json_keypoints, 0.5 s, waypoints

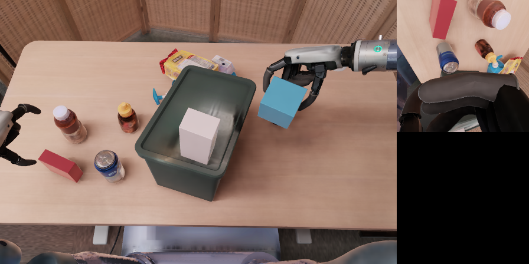R 374 -175 344, -72 48 -51, 53 84 4, 69, tips -31 83 123, -47 143 133, -46 75 91, -54 66 71, -70 67 55. L 304 376 266, 32 -46 -83, 94 1 35, 100, tips -2 66 138, 8 157 138, 18 75 88, 38 80 89, 57 85 83. Camera -1 -4 860, 48 1 -87, 3 -100 0
{"right": {"points": [459.9, -232.0, 405.0, 350.3, -212.2, 341.9, 397.8, -137.2, 345.5], "thumb": [-31.4, 82.8, 122.9], "index": [-46.6, 143.0, 133.1], "middle": [-45.8, 75.0, 91.0], "ring": [-54.2, 66.4, 71.3], "little": [-69.8, 67.4, 55.1]}, "left": {"points": [266.1, 431.9, 364.8, 360.2, 377.0, 286.6, 247.8, 375.4, 244.5], "thumb": [-1.6, 66.4, 137.6], "index": [8.0, 156.9, 137.5], "middle": [18.3, 75.0, 87.8], "ring": [37.8, 79.6, 88.8], "little": [56.5, 84.9, 83.4]}}

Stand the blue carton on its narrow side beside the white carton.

{"right": {"points": [462.7, -124.6, 365.5, 350.4, -93.5, 329.0, 369.8, -53.8, 330.1], "thumb": [-31.5, 82.5, 123.1]}, "left": {"ring": [37.8, 79.6, 88.7]}}
